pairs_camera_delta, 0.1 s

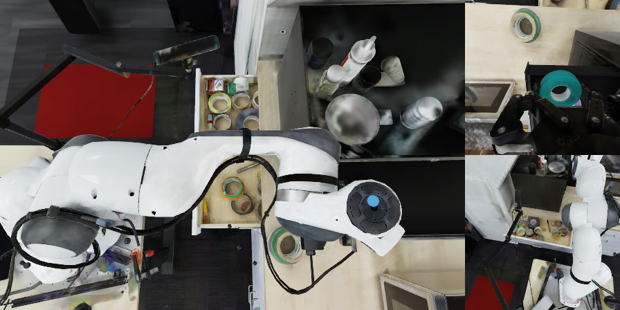R 271 146 684, 25 22 94, -3 -97 23, 72. Camera 1091, 0 -22 -97

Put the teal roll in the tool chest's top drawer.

position x=+24 y=-2 z=+5 rotation rx=+0.1 ry=-0.4 rz=+0.0 grip=-40
